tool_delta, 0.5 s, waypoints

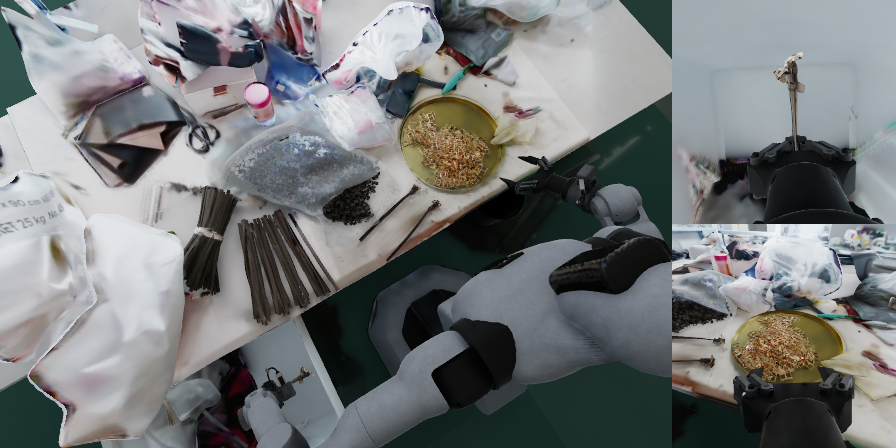R 525 1111 438, -59 57 57, 68 -2 73, 90. L -203 1433 -244, 1 100 0, 46 -1 -89, 5. Camera 1218, 0 97 23, 100 0 0

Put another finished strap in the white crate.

L493498607500499499495
